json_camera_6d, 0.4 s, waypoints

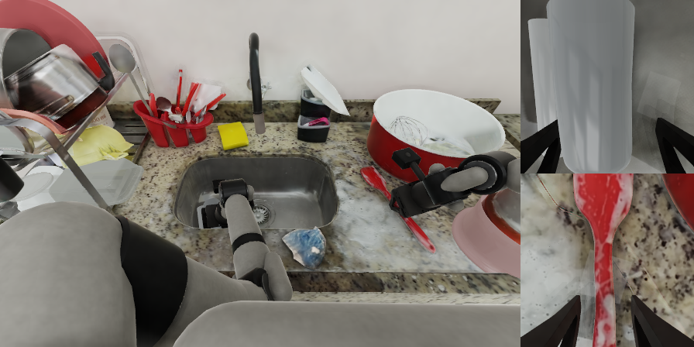R 344 74 629, -4 31 95, 96 -26 13, 41. L -124 156 807, -27 46 85, 94 -8 34, 74. Base. Camera 532, -2 -70 -72
{"right": {"position": [0.344, 0.074, 0.629], "rotation": [-0.290, -0.913, 0.288, 0.956, -0.264, 0.127], "gripper": 0.041}, "left": {"position": [-0.124, 0.156, 0.807], "rotation": [-0.219, -0.885, 0.411, 0.939, -0.076, 0.336], "gripper": 0.074}, "base": [0.000, 0.000, 0.000]}

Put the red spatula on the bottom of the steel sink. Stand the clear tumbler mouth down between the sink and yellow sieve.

{"right": {"position": [0.343, 0.076, 0.631], "rotation": [-0.288, -0.914, 0.287, 0.957, -0.261, 0.127], "gripper": 0.000}, "left": {"position": [-0.124, 0.156, 0.808], "rotation": [-0.222, -0.883, 0.413, 0.937, -0.077, 0.341], "gripper": 0.013}, "base": [0.000, 0.000, 0.000]}
